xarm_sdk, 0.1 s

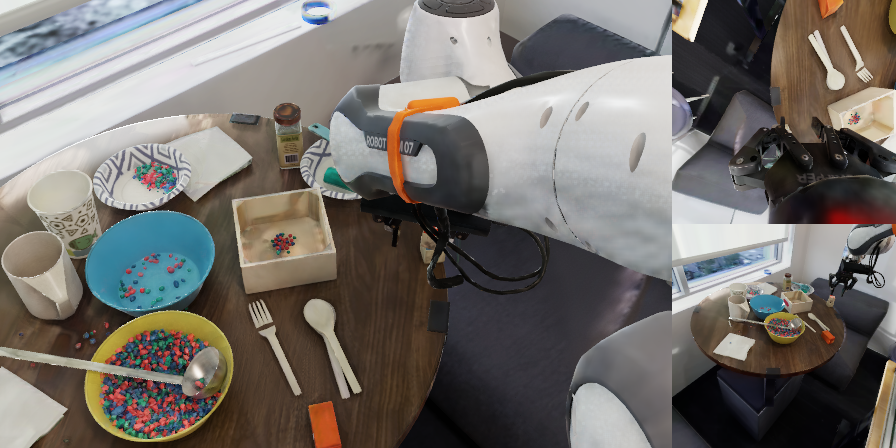R 510 -244 123, 4 0 -100, 81 59 3, 52. Camera 130 184 787, 53 -41 -74, -63 -78 -2
arm.set_servo_cartesian([510.1, -244.0, 123.0, 178.2, 1.3, 126.1])
arm.set_gripper_position(501)

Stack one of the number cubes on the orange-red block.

arm.set_servo_cartesian([541.5, -304.4, 117.0, 179.9, 0.1, 119.1])
arm.set_gripper_position(500)
